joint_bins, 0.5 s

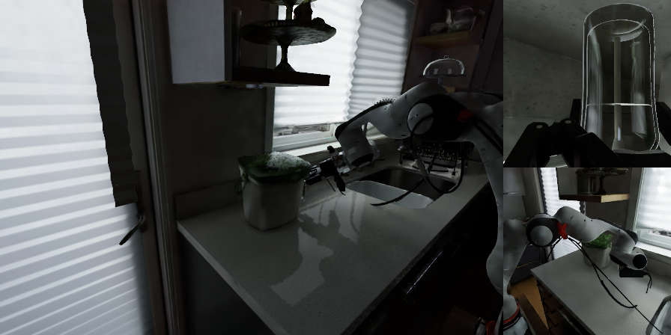R joints -25 33 -2 -93 77 121 -119, 744 -179 346, 63 60 -49, -69 72 -2, 69. Camera 50 610 720, 76 -58 -29, -60 -80 2

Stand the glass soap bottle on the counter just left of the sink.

130 127 126 127 129 128 129 88
